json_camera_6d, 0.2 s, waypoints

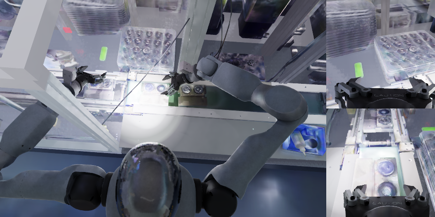R -5 -112 1097, -66 19 72, 10 -93 34, 80. L -327 -194 1047, 25 -52 82, 94 33 -8, 101. Camera 1061, 2 -34 -94
{"right": {"position": [-0.005, -0.112, 1.097], "rotation": [-0.741, -0.300, -0.601, 0.103, -0.935, 0.340], "gripper": 0.080}, "left": {"position": [-0.327, -0.194, 1.047], "rotation": [0.223, -0.791, -0.569, 0.941, 0.326, -0.085], "gripper": 0.101}}

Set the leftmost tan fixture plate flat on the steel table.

{"right": {"position": [-0.022, -0.113, 1.109], "rotation": [-0.748, -0.290, -0.597, 0.092, -0.936, 0.339], "gripper": 0.080}, "left": {"position": [-0.327, -0.194, 1.047], "rotation": [0.223, -0.791, -0.569, 0.941, 0.326, -0.085], "gripper": 0.101}}
